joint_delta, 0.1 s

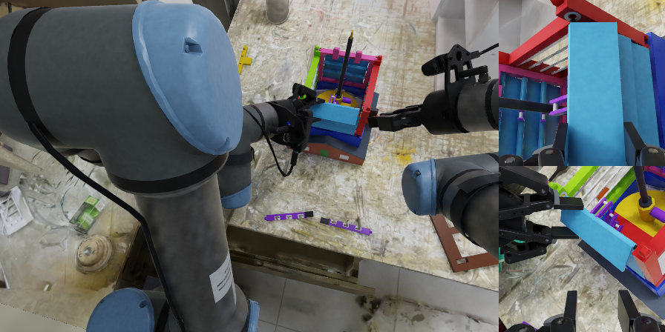R joints -72 -97 -133 -11 122 -8, 475 -96 286, 23 63 -74, 62 -68 -39, 30. L joints -82 -120 -140 34 50 -260, 532 34 206, 61 -55 -57, -65 5 -75, 39. Camera 91 7 885, 36 21 -91, 23 -96 -13

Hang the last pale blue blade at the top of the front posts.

R500500500500500500499 L496499500503502496461
